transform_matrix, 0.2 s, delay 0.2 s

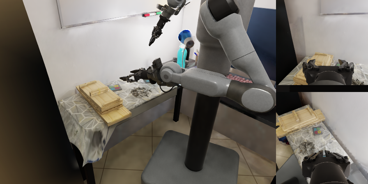R 417 -130 285, 40 24 -88, 58 -82 4, 11. L 410 200 211, 94 -18 -29, -17 -98 3, 89. Camera -87 1044 682, 39 -77 -51, -89 -45 0
right matrix: 0.711 0.578 0.401 0.417 0.529 -0.815 0.236 -0.130 0.464 0.044 -0.885 0.285; gripper: 0.011
left matrix: 0.288 -0.174 0.942 0.410 -0.022 -0.984 -0.176 0.200 0.957 0.030 -0.287 0.211; gripper: 0.089

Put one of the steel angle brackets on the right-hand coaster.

right matrix: 0.235 0.965 0.113 0.431 0.963 -0.247 0.105 -0.079 0.129 0.084 -0.988 0.133; gripper: 0.009
